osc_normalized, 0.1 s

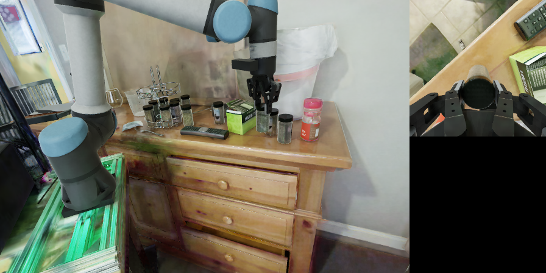R 580 -57 121, 1 0 -100, -10 99 0, 41. Camera 224 -609 355, 24 86 -44, 94 -32 -12

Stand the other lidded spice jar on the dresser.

[0.001, 0.005, 0.011, -0.003, -0.004, 0.003, 0.96]
